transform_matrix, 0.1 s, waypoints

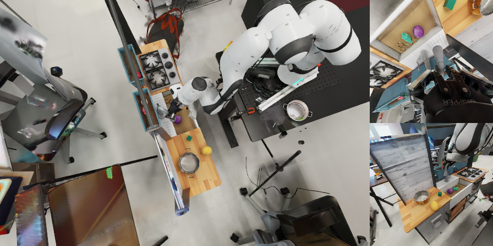R 745 26 196, 49 3 -87, 44 85 28, 31. Camera 733 306 1244, -6 -19 -98, -96 29 0
matrix: -0.750 0.442 0.492 0.745 0.522 0.852 0.030 0.026 -0.406 0.280 -0.870 0.196; gripper: 0.031

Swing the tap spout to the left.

matrix: -0.695 0.546 0.469 0.751 0.628 0.778 0.025 0.032 -0.351 0.312 -0.883 0.194
